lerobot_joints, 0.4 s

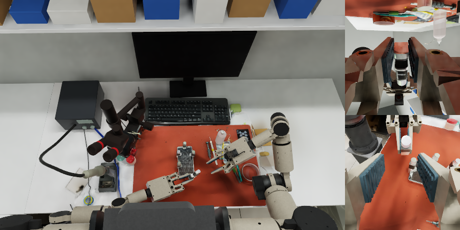R joints 144 -85 77 79 -102 117 -58, 275 -207 185, -27 73 -62, 94 34 0, 36. L joints 66 92 -3 -94 20 30 135, 248 -113 110, 35 -90 -24, 93 36 0, 16. Camera 7 -23 1190, 45 -2 -89, -3 -100 1
{"right_j1.pos": 144.4, "right_j2.pos": -85.3, "right_j3.pos": 77.4, "right_j4.pos": 78.9, "right_j5.pos": -101.6, "right_j6.pos": 117.4, "right_j7.pos": -57.7, "right_grip.pos": 48, "left_j1.pos": 66.3, "left_j2.pos": 92.2, "left_j3.pos": -3.3, "left_j4.pos": -94.2, "left_j5.pos": 20.3, "left_j6.pos": 29.5, "left_j7.pos": 134.8, "left_grip.pos": 21}

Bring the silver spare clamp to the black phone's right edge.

{"right_j1.pos": 144.4, "right_j2.pos": -85.3, "right_j3.pos": 77.4, "right_j4.pos": 78.9, "right_j5.pos": -101.6, "right_j6.pos": 117.4, "right_j7.pos": -57.7, "right_grip.pos": 46, "left_j1.pos": 65.9, "left_j2.pos": 92.6, "left_j3.pos": -2.9, "left_j4.pos": -94.0, "left_j5.pos": 19.8, "left_j6.pos": 29.5, "left_j7.pos": 134.8, "left_grip.pos": 0}
